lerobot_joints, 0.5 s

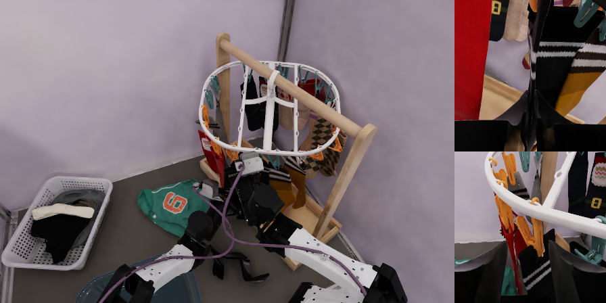R joints 27 60 49 24 32 -10, 367 -231 374, 98 -9 18, -10 -99 3, 46. L joints -57 131 92 57 -1 -23, 358 -252 257, 55 -78 30, -82 -42 39, 4. Camera -121 -16 1013, 62 -24 -74, -38 -93 -1
{"right_j1.pos": 27.2, "right_j2.pos": 59.5, "right_j3.pos": 48.9, "right_j4.pos": 24.4, "right_j5.pos": 31.6, "right_j6.pos": -9.8, "right_grip.pos": 54, "left_j1.pos": -57.2, "left_j2.pos": 130.6, "left_j3.pos": 91.5, "left_j4.pos": 56.9, "left_j5.pos": -1.4, "left_j6.pos": -23.1, "left_grip.pos": 5}

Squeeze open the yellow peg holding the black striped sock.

{"right_j1.pos": 23.6, "right_j2.pos": 63.8, "right_j3.pos": 50.4, "right_j4.pos": 27.4, "right_j5.pos": 26.4, "right_j6.pos": -7.2, "right_grip.pos": 54, "left_j1.pos": -57.1, "left_j2.pos": 130.6, "left_j3.pos": 91.5, "left_j4.pos": 56.9, "left_j5.pos": -1.5, "left_j6.pos": -23.1, "left_grip.pos": 0}
